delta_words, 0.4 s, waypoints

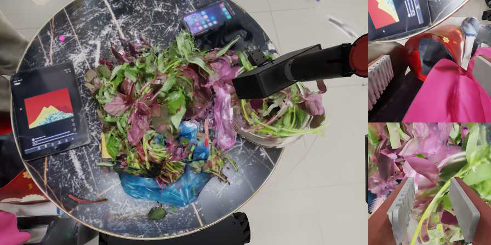R 171 514 250, -22 92 33, 88 4 47, 30. L -395 484 18, -1 95 31, 8 31 -95, 70. Camera 648, 5 96 27, 100 -5 0

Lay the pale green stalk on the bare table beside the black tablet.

R left 55 down 9 away 16 tipaway 7 ccw 9 tipleft 5 close 5 L right 2 down 1 tipaway 0
